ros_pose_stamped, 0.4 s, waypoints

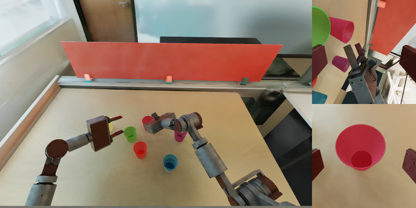R 591 24 115, 58 41 -70, 58 -82 0, 84. L 520 193 182, 64 -71 -30, 42 0 91, 79. Base. Camera 61 2 836, 68 0 -73, 0 -100 0
right_pose: {position: {x: 0.5912, y: 0.0237, z: 0.1151}, orientation: {x: -0.879, y: -0.279, z: -0.368, w: 0.117}}
right_gripper: {position: 0.0840}
left_pose: {position: {x: 0.5197, y: 0.1927, z: 0.1824}, orientation: {x: 0.696, y: 0.406, z: 0.121, w: 0.580}}
left_gripper: {position: 0.0794}
base: {forward: 0.0000, left: 0.0000, turn_left: 0.000}

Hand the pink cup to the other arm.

right_pose: {position: {x: 0.5906, y: 0.0236, z: 0.1109}, orientation: {x: -0.880, y: -0.279, z: -0.367, w: 0.116}}
left_pose: {position: {x: 0.5188, y: 0.1923, z: 0.1782}, orientation: {x: 0.697, y: 0.405, z: 0.120, w: 0.580}}
left_gripper: {position: 0.0784}
base: {forward: -0.0002, left: 0.0001, turn_left: 0.000}
